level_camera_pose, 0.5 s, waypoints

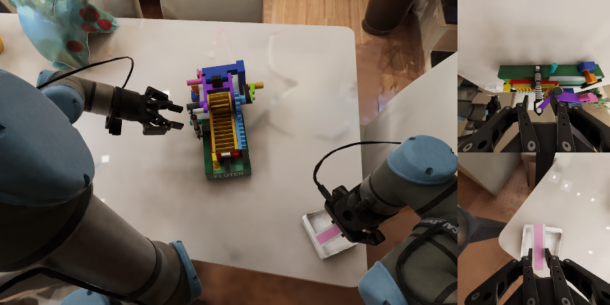R 209 686 155, -15 99 -8, -48 0 88, 31. L -187 625 442, 81 58 8, -10 0 99, 51. Camera 758, -7 88 46, 100 8 0
R552672289485599492452500588031 L453656360581558508490500599051

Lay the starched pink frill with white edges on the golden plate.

R536664309489599499506501600000 L453656360581558508490500599052
